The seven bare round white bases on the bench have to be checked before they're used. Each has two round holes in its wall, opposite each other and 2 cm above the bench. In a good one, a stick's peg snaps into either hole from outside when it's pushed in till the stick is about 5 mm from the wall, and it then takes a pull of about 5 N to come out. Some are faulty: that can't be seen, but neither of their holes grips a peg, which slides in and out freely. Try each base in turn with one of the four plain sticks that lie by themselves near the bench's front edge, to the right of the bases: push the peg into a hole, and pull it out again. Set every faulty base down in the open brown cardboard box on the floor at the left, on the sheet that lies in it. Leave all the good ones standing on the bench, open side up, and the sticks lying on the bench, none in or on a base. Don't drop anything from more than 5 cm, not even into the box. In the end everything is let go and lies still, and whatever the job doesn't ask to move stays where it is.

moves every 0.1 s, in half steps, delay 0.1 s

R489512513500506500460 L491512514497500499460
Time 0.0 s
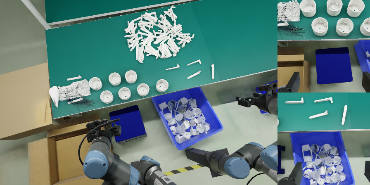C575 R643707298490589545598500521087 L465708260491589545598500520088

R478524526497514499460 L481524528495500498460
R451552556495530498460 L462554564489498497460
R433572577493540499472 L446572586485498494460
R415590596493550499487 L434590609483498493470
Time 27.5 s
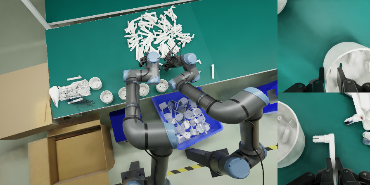C575 R556804387457587526551500586007 L531800366504600506554493584021

R506504506
R502504499
R502504499
hold
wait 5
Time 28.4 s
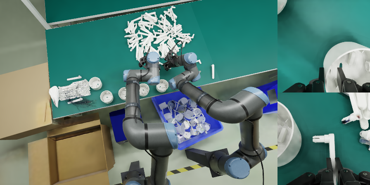C575 R556805388457587526551500586007 L531800366504600506554493584021

L498500496500500500480
L496500493500500500480
L495494491500500500480
L495484491
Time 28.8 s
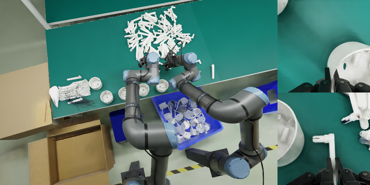C575 R556805388457587526551500586007 L531800366504600506554493584005

L482456483500502500495
L468434470500506500495
L438410445500510500495
L422406426500512500495
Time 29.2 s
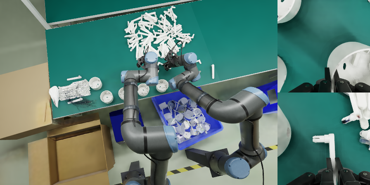C575 R556805388457587526551500586007 L525790361504600506557493582005

L398426408500516500495
L390450402500518500495
L381480394500518500495
L380488392500518500495
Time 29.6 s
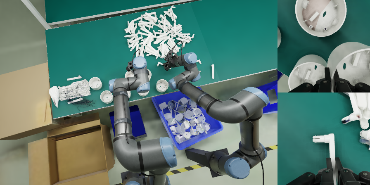C575 R556805388457587526551500586007 L506780344505600505565493575005

L377498391500518500496
L377496391500520500495
L377496391502520499495
L377496389502520499496
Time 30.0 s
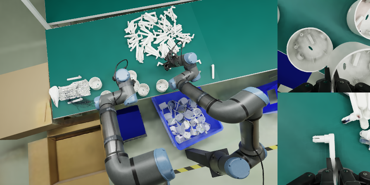C575 R556805388457587526551500586007 L483780324506600504574493567005

L377498391502518499495
L377498391501518502495
L379496390501520502495
L377496389501520502495
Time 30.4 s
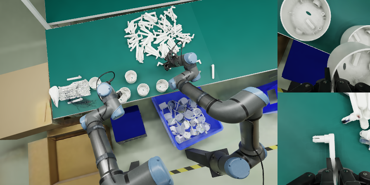C575 R556805388457587526551500586007 L461780304506600504581493558005

L381512394500518500495
L388528397500518500495
L399562409500516500495
L406584414500516500495
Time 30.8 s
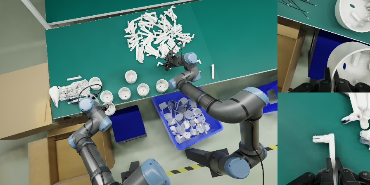C575 R556805388457587526551500586007 L440784286506600504588493548005

L414610421500514500495
L417616422500514500495
L418622424500512500495
L416620425499512498495
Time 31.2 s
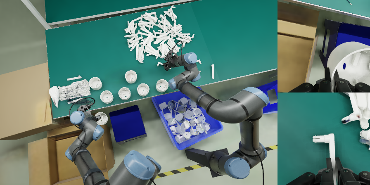C575 R556805388457587526551500586007 L424805272506600503591493540005

L419624426499514498495
L422624426500514500495
L428630430500512500495
L430634433500510500495
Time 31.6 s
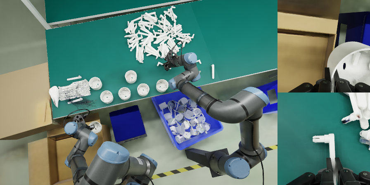C575 R556805388457587526551500586007 L409827259507600503594493532005

L436640441499510498495
L437640446498510501495
L448646455498508501495
L459652463500506500495
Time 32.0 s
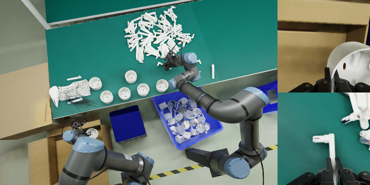C575 R556805388457587526551500586007 L398853248507600502596493527005

L470658471500506500495
L475660475
L480646479500504500495
L482632483
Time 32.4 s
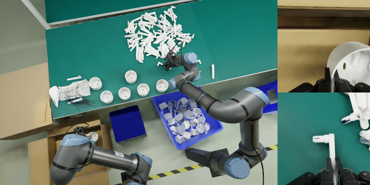C575 R556805388457587526551500586007 L393882244507600502597493524005

L488594491
L494570494
L499536498
L499524498
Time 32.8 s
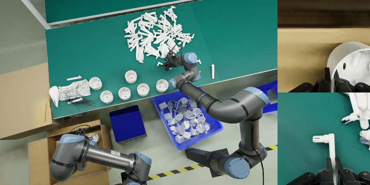C575 R556805388457587526551500586007 L391896242507600502597493524005

L500508500500502500520
L500504500500502500520
L500500500500500500520
L500500500500500500508
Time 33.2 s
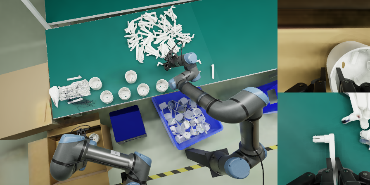C575 R556805388457587526551500586007 L391897242507600502597493523025

hold
hold
hold
hold
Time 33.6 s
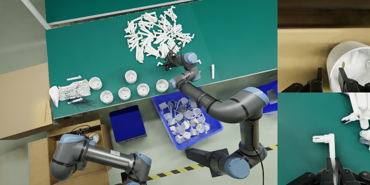C575 R556805388457587526551500586007 L391897242507600502597493523025

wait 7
L500482500
L500466500
L502420504500498500500
L502390508500496500500
L510358519500490500500
L518350529501486502500
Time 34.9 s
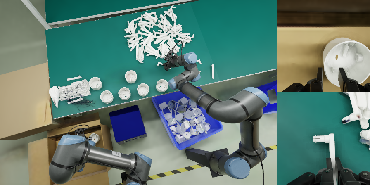C575 R556805388457587526551500586007 L392880243508600502596492525025

L524342537501480502500
L527340538501478502500
L528340539500478500500
L529338541500478500500
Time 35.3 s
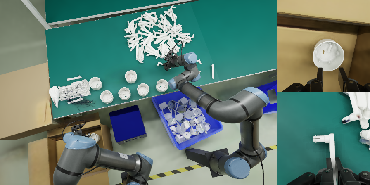C575 R556805388457587526551500586007 L397851249507600503592493537025

L530340543500478500500
L532340542500476500500
L542350552500472500500
L548356563501466502500
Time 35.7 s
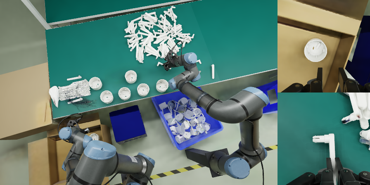C575 R556805388457587526551500586007 L403823257507600503586492551025

L558366578501458502500
L562370585501452502500
L569376590500448500500
L570380592500448500500
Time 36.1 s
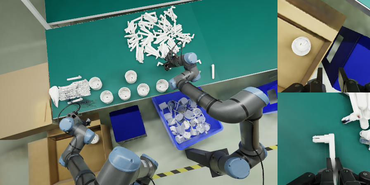C575 R556805388457587526551500586007 L415800271505600505568493573025

L577402600500444500500
L582424606501442502500
L593460618501434502500
L599478624501430502500
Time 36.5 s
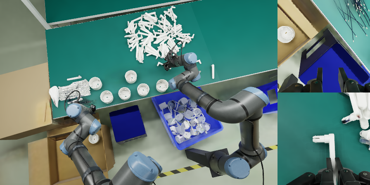C575 R556805388457587526551500586007 L429786290503600507537493593025

L593498618500434500500
L581500604500442500500
L552504567500462500500
L531502540500476500500
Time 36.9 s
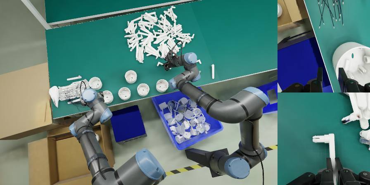C575 R556805388457587526551500586007 L445786309500600507500493600025

L509500513500492500500
L504498507
hold
hold
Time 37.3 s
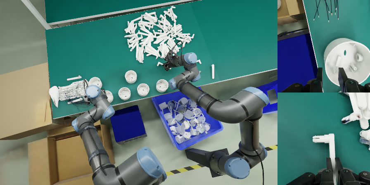C575 R556805388457587526551500586007 L446786310500600507497493600025

L500512500
L500524500
L501552497
L500566496
L500564496
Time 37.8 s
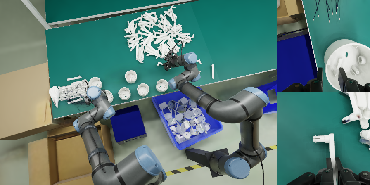C575 R556805388457587526551500586007 L446794310500600507497493600025

L499548498
L500524500
L500512500
L500502500500500500475
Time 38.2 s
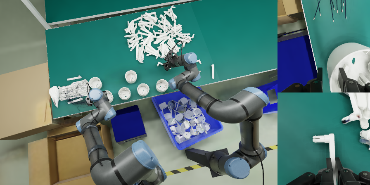C575 R556805388457587526551500586007 L446800310500600507497493600025

L500500500500500500475
L502494499500500500476
L502488499500500500492
L510452506500502500495
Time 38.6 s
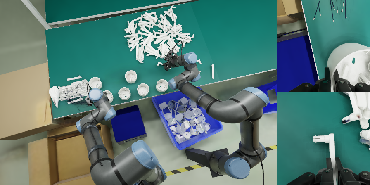C575 R556805388457587526551500586007 L446799310500600507497493600006

L518418513500504500495
L545396533501510502495
L568400545501514502495
L602434567503520501495
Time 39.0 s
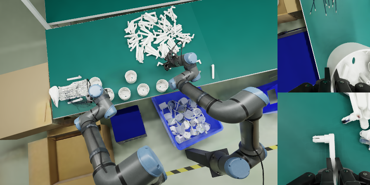C575 R556805388457587526551500586007 L453784314500600506502494600006

L620462578502524499495
L636492588500528500495
L637496590500530500495
L639500589500528500495
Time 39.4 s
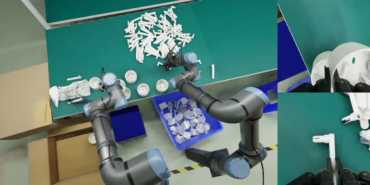C575 R556805388457587526551500586007 L476780329501600507518493598006

L640498590500528500495
L640500590500528500495
L640500590500530500495
L633514587500528500495
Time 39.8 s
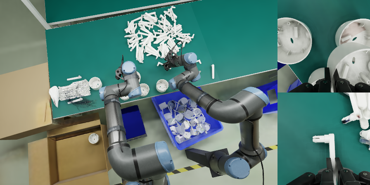C575 R556805388457587526551500586007 L501780345502600507536493593005

L631528586500526500495
L617560578500524500495
L609580571500522500495
L581584554500518500495
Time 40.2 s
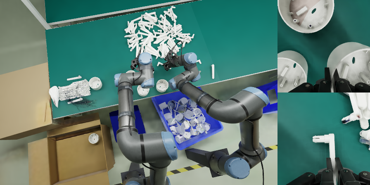C575 R556805388457587526551500586007 L522789360503600506550493586005

L563572541500512500495
R496498497 L529546521500506500495
R494498494 L515530510
R492496489 L503510505500500500516
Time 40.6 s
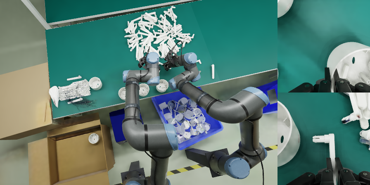C575 R556805388457587526551500586007 L530799365504600506554493584005

R490492485 L506506506500500500516
R492490489 L507500508500500500516
R494492494 L507500508500500500505
R496494497 L503500505
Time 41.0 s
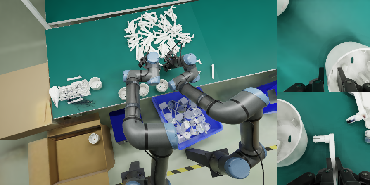C575 R555804386457587526551500586007 L531799366504600506554493584021

R497496499
R497496499
R497496499
R497496499
R497496499
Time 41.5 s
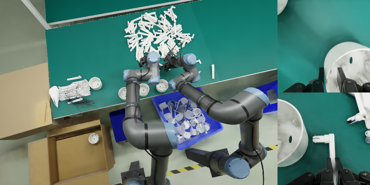C575 R555804386457587526551500586007 L531799366504600506554493584021

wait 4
R499500498
R498500496
R493500488
R490500481
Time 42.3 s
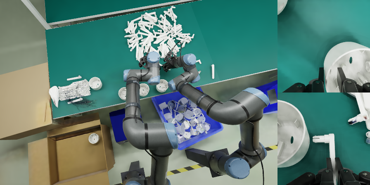C575 R554804385457587526551500586007 L531799366504600506554493584021

R485500472
R481500469
R483500473
R486500478
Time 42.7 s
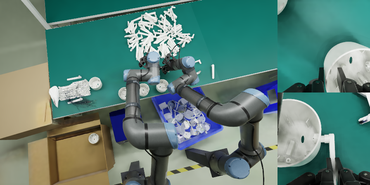C575 R551804380457587526551500586007 L531799366504600506554493584021

R492500486
R495500491
R495500496
R495500496
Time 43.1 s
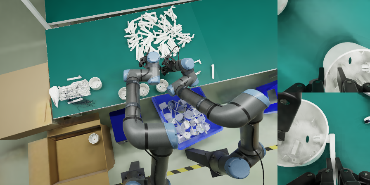C575 R551804378458587526552499586007 L531799366503600505554494584021

R495500496
R495500496
R495500498
R495500498
R495500498
R495502496
R496502497
R496502497
R495500498
R495502498
R496502497
R496502497
R496502497
R499502503
R502502508
R509502520
R517502532
R524504540
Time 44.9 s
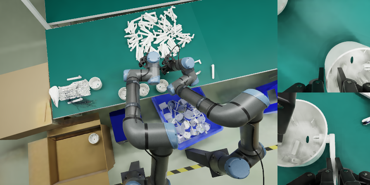C575 R552803381457587526551500586007 L531799366504600506554493584021

R524504540
R523504533
R520504528
R510504515
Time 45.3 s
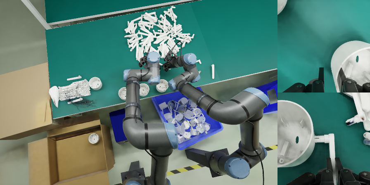C575 R556803387457587526551500586007 L531799366504600506554493584021

R505504509
hold
hold
R502504499
R502504499
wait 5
L504500503500500500480
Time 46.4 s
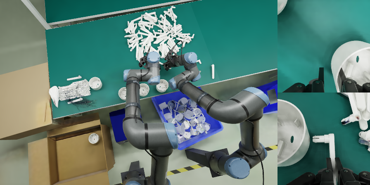C575 R556804388457587526551500586007 L531799366504600506554493584021

L506500506500500500480
L505496509500500500480
L504490507500500500495
L484464491500496500495
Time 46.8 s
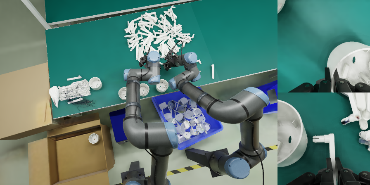C575 R556804388457587526551500586007 L532799367504600505554494584005

L462440475502492499495
L425414450502484499495
L404408436502480499495
L385424421500476500495
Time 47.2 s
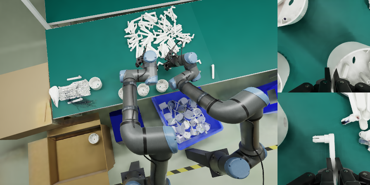C575 R556804388457587526551500586007 L521787360503600506547493588005

L378444418500476500495
L369472414500474500495
L366484411502474499496
L363494410503472501496
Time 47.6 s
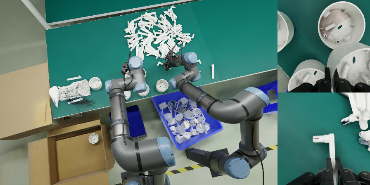C575 R556804388457587526551500586007 L498780344503600506533494594005

L365494409503472501496
L363496410501472502496
L362496409500472500496
L364498412500472500496
